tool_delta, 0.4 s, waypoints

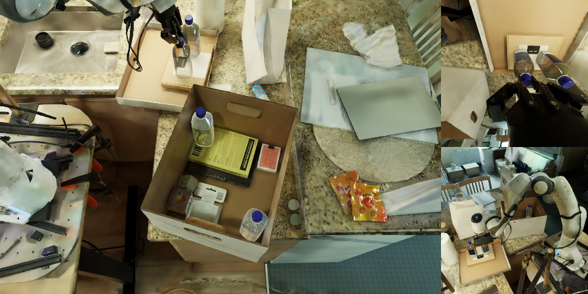R -133 781 792, 29 96 -5, 17 0 99, 30. Camera 976, 1 89 45, 100 -1 0

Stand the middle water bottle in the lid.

R499500497500500500476
